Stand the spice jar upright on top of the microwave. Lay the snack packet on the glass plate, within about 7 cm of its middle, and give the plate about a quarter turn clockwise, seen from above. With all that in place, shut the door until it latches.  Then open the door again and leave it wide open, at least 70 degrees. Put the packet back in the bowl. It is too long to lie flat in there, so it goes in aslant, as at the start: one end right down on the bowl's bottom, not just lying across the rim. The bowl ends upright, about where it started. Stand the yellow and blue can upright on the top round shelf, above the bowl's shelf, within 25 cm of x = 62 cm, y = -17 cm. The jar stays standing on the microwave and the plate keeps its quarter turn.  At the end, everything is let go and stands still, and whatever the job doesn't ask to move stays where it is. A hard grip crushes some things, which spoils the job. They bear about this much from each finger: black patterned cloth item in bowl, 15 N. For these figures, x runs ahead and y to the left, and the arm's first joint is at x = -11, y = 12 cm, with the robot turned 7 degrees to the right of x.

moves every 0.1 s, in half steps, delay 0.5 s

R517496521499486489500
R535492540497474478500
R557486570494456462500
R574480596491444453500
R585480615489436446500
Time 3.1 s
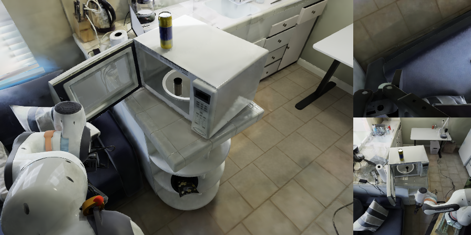C549 R403700354476597495404475485087e464590256

R586480623487434442500
R587482626487432442500
R582482625486432440500
R582478625486432440500
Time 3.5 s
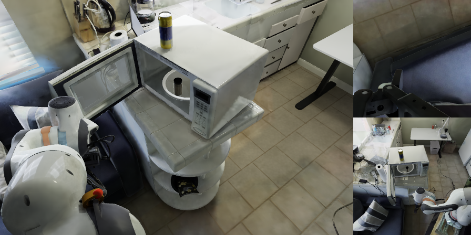C549 R408698357488599493405487472087e463590260

R581476624487432442500
R581472624487432442500
R581472620488434440500
R580470619488434440500
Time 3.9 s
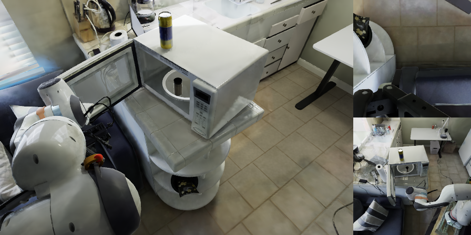C549 R422696372520598491419511442087e458591275

R580468616488434440500
R578468614488432440500
R579466613490432439500
R580468616491432440500
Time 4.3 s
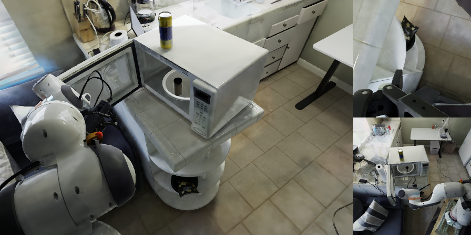C549 R435693389550587499450528418087e454595289

R580472616490432441500
R580476611489430443500
R581478607489430443500
R583478605489430443500
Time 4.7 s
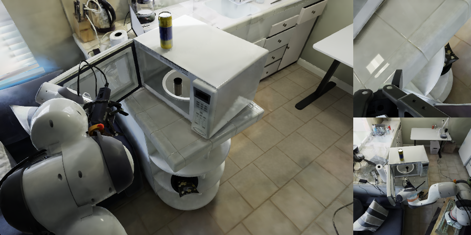C549 R449689408573565520496533406087e452598296

R582478603489432443500
R572480590489438449500
R562484579489446456500
R537490550491464470500
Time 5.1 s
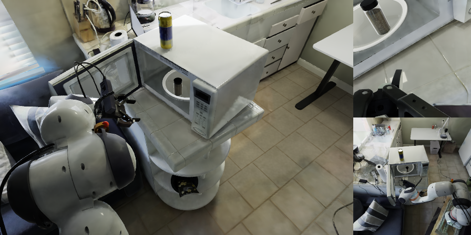C549 R459685423579545541532527409087e453600299

R517494526494480482500
R500496510496490492500
R493498505498492496500
R495498503498494499500
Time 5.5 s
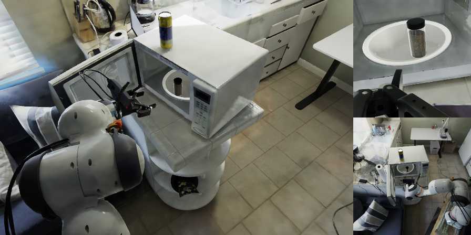C549 R472682440570524567568507427087e456600301

R495498503
hold
hold
R503496500
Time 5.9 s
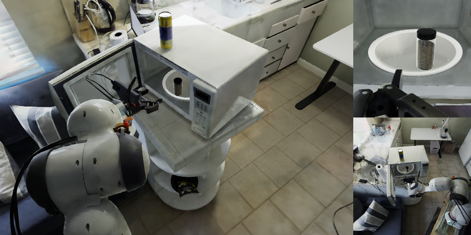C549 R475681443567521571573501432087e458600302

R504496498
R504498498
R504496498
R504496498
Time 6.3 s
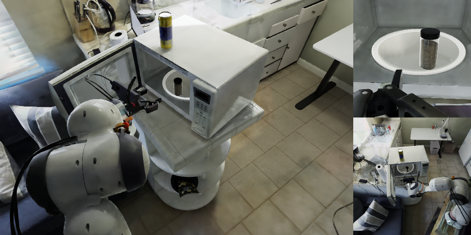C549 R474682444565521573574500433087e458600302

R501496498
hold
hold
hold
hold
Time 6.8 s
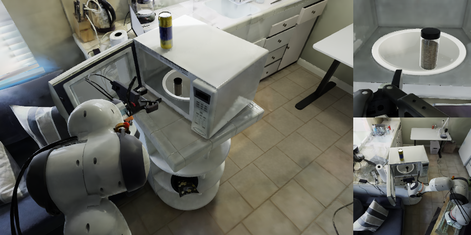C549 R475682444565521573575500433087e458600302

hold
hold
hold
hold
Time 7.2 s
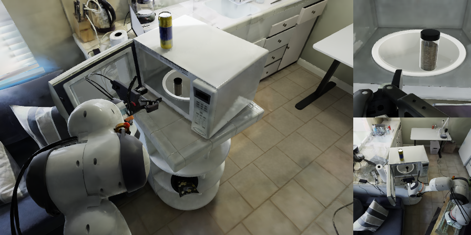C549 R475681444565521573575500433087e459601303

R521510522
R547518544
R573530572
R593540598
R598548615
R592552623
R580550621
R568546617
R562540612
R557536608
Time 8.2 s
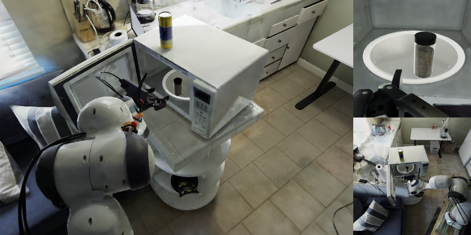C549 R485683449565522573575499433087e461603306

R537528585
R519522563
R504516544501498498460
R495510532501498498460
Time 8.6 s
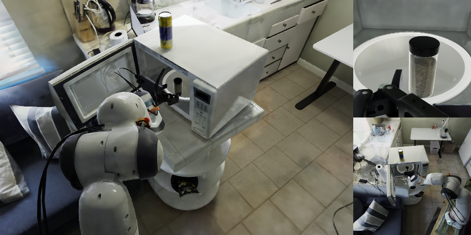C549 R500689463566522572574499433087e465611318

R496506525501500498460
R498502516501500498460
R499500507501500498460
R500498500500500500460
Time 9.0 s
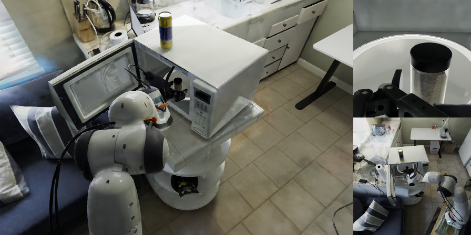C549 R505692471565522572574500433085e467618324

R499496494500500500460
R499496494500502500460
R499496494500502500460
R501496493500502500460
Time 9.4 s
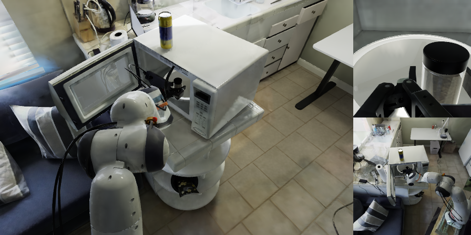C549 R504693474565521573575500433047e466620326

R501498493
R503498492
R503498492
R502498494
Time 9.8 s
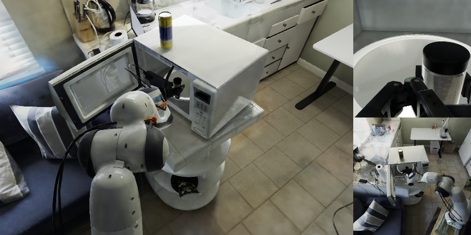C549 R504693475565521573575500434043e466621327

R501498493
R501498493
R501498493
R501498493
R501498496
R501498496
hold
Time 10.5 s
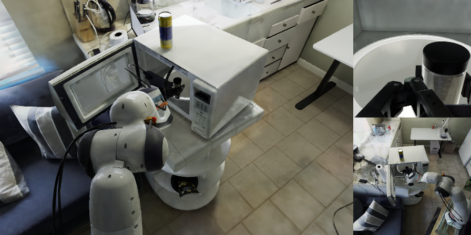C549 R504693475565521573575500434043e466621327

R488478486
R477456477
R442452444
R413454414
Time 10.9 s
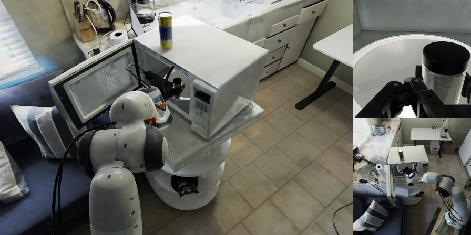C549 R504693474565521573574500433043e466621326

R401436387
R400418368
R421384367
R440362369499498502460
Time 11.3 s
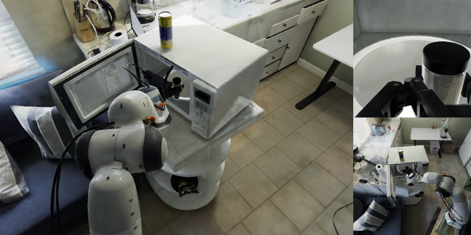C549 R502689472566521572574500433042e464617323

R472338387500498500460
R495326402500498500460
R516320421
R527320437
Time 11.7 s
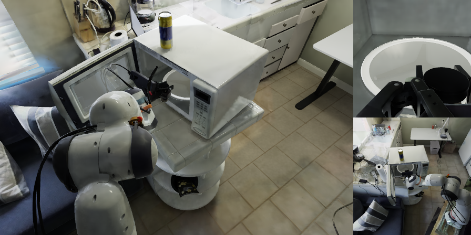C549 R489681460566521572574500433041e461608313

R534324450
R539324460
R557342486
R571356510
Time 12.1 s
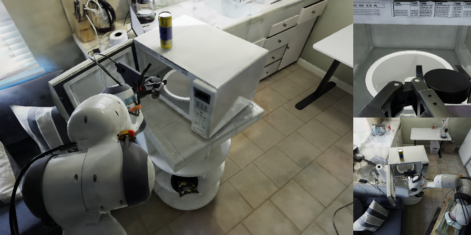C549 R484655443567520572573500432041e462595291

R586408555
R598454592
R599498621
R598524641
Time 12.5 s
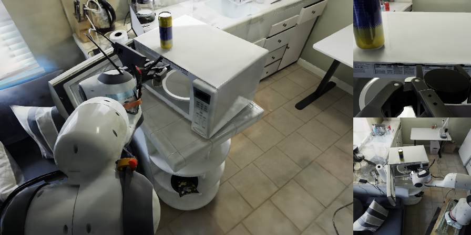C549 R489632435567521571573500431041e465591277

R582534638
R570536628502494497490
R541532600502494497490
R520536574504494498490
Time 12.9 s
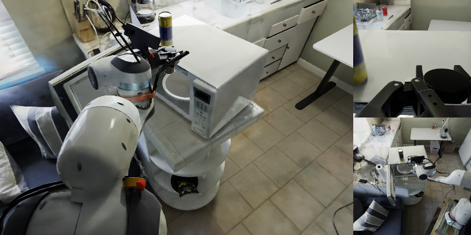C549 R502618435567522571573500432041e468591274

R506542553503494500490
R501548544503494500490
R500548538502494501490
R500548538502494501490
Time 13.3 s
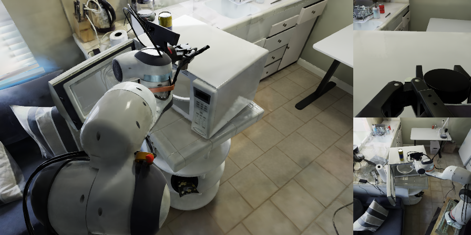C549 R515623448567522571573499431041e469593287

R502550537
R502550537
R502550537499494502534
R502550537499494502534
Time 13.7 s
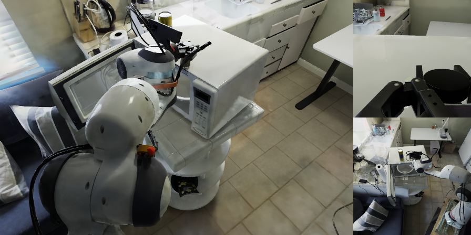C549 R517623451567521571573499431041e469595291

R502550537499494502534
R501536534502494501526
R503514528503496500517
R501492521504496498508
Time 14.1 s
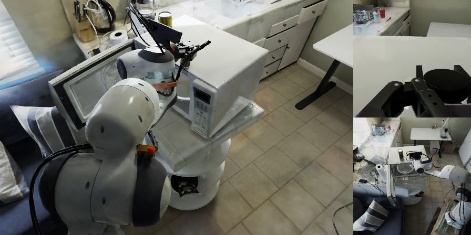C549 R517623451567520571573500431041e469595291

R500480513
R498480506
R497488500
R497496498
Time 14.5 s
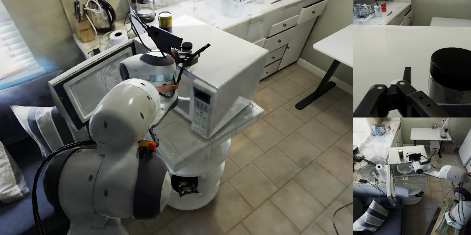C549 R517631454566523572574499432071e469596294

R497502498
R498504496
R498504496
R501504496
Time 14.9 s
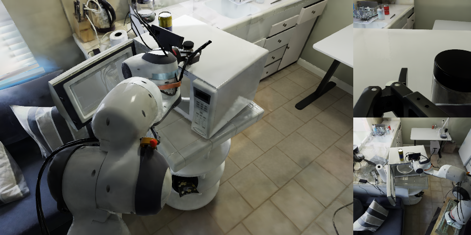C549 R517629456565521573575500433076e469597296

R501504496
R501504496
R501504496
R500504497
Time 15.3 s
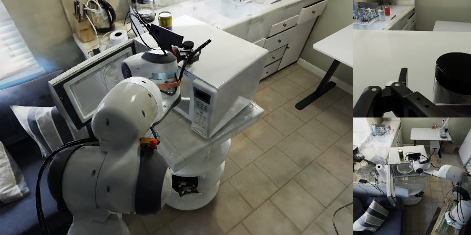C549 R517628456565520573575500434076e469597296

R500502497
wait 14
R474496472
R448492449
R413484414
R385476384
R372498369499502502494
R371522363496502505494
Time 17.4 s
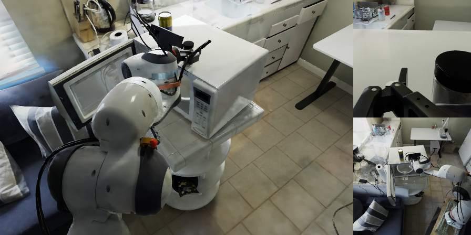C549 R517629456565521573575500433076e469597295

R403586394493506509481
R437638428489510514485
R470678467488514519473
R487694495488514519482
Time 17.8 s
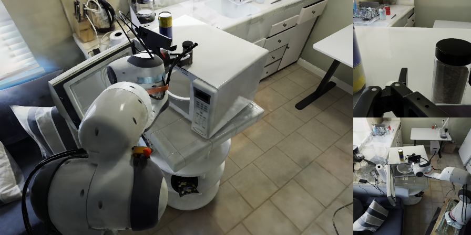C549 R505627447565520573574500433074e467593286

R492698514488514519470
R489696524488514519477
R491692534489514517472
R494688541491516518481
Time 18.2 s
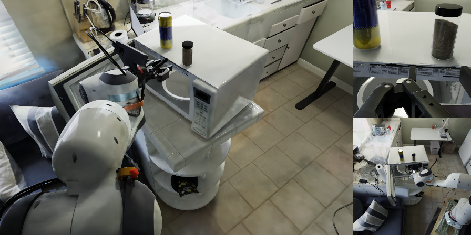C549 R488639431566525571573498432054e465591276

R517662562493514515482
R539636586495512513491
R569594610497510510492
R589566626500506510500
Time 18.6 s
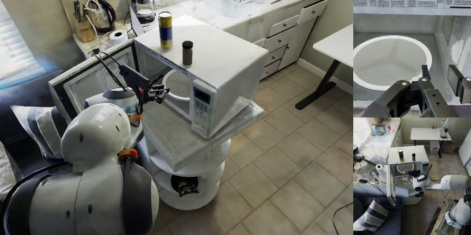C549 R487668431568534565570498428020e464593285

R600544635501504508500
R605530638502500507500
R602526636
R596526634
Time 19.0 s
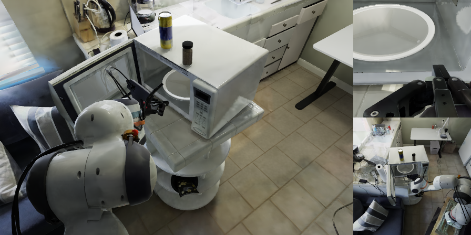C549 R490688435570540560566497425002e463598298

R570540611
R546554590
R521568564
R505576549
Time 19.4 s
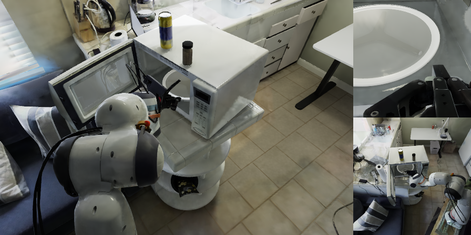C549 R505693449571541557563499423001e465606311

R499556537
R498536532
R496528525
R497528520
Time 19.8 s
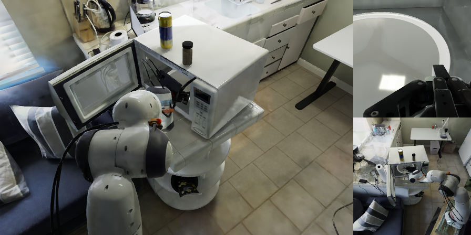C549 R516697460571541557563499423001e469614321

R498528519
R496528518
R498526516
R496526512
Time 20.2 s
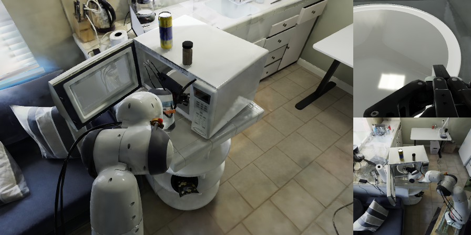C549 R517702463571541557564498423001e469618324

R493526509
R489526507
R465526508498496503499
R443524508498492503499
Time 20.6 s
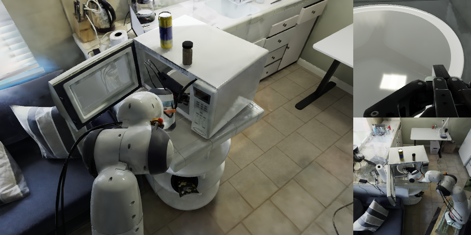C549 R517702464570541558564499423001e469619325

R420526514498490503499
R411526516498490503499
R412526522498490503499
R415526527498490503499
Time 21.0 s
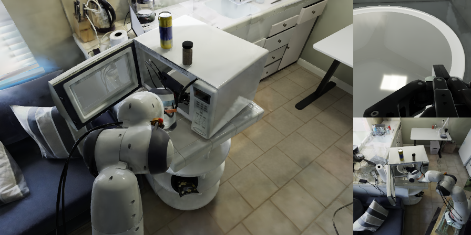C549 R518702465570541558564500423001e469620325

R426526536499492502499
R433526544499492502499
R438524553496492502499
R442524561496492502499
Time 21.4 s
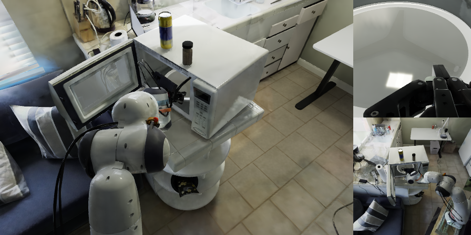C549 R508702467567541562568500426001e467620326

R450524570494490501499
R455524577494490501499
R465524584494490501499
R471524589496490502499
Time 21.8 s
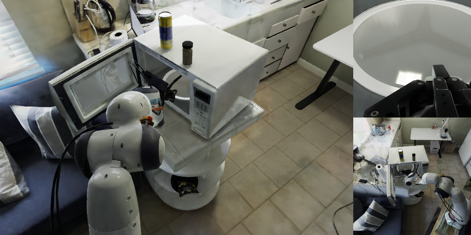C549 R496702473563541566572501431001e464623328

R480524594496488502499
R489524595496488502499
R496524573496490502499
R500524548498494503499
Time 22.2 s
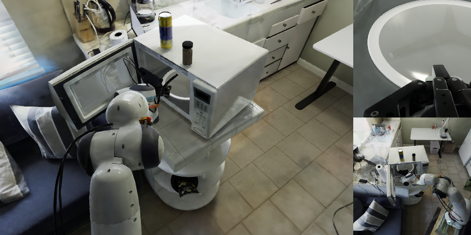C549 R490702480561541568574501433001e463628332

R502526527496496505499
R500526513495498503499
R499526507495498503499
R499526504492498504499
